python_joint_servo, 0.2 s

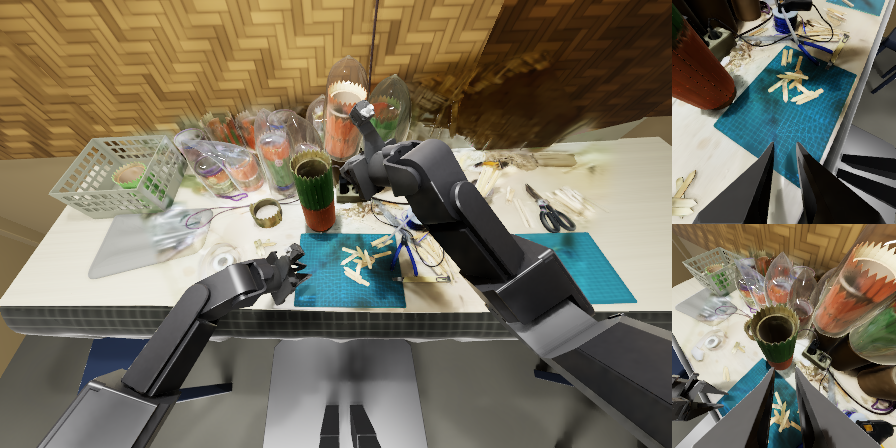R joints -27 16 40 -116 -28 -10 70, 538 -4 300, 60 53 -60, 66 -75 -1, 23. L joints -9 -25 -16 106 21 -38 -43, 393 104 95, 37 -63 -69, -86 -51 0, 25. Torso joints 40. Base. Camera 221 26 614, 51 0 -86, -1 -100 0
right.servo_j([-0.467, 0.282, 0.692, -2.022, -0.496, -0.178, 1.225])
right.gripper.move(0.023)
left.servo_j([-0.162, -0.438, -0.283, 1.855, 0.361, -0.667, -0.749])
left.gripper.move(0.025)
torso.move(0.040)
base.move(0.000, 0.000, 0.000)

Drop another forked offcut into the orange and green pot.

right.servo_j([-0.410, 0.345, 0.661, -2.098, -0.503, -0.187, 1.217])
right.gripper.move(0.024)
left.servo_j([-0.160, -0.438, -0.287, 1.855, 0.361, -0.667, -0.759])
left.gripper.move(0.027)
